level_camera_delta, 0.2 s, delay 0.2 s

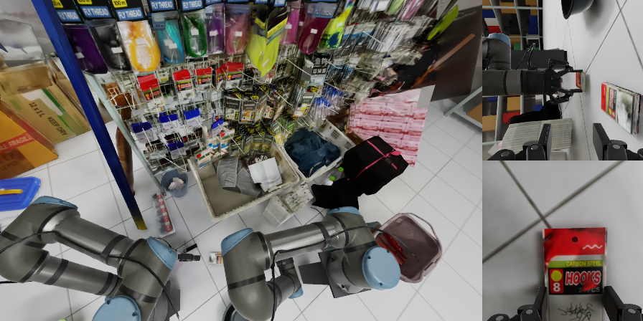R 176 1232 95, 0 100 0, -1 0 -100, 59. L -136 1136 98, 98 17 -1, -17 98 0, 44. Camera 1250, 7 84 54, 100 -8 0

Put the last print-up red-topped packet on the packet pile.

R498465500500500500489 L500500500
